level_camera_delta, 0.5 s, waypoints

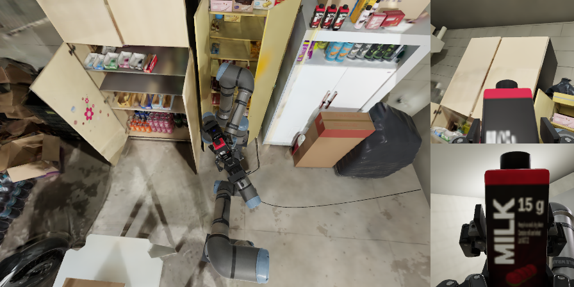R 54 978 501, 32 -24 -92, -85 35 -39, 51. L 34 925 503, -50 -41 76, 86 -34 38, 66. Camera 1725, 0 87 49, 100 0 0

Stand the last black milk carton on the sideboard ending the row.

R587508604501469490460 L534527448500500500514
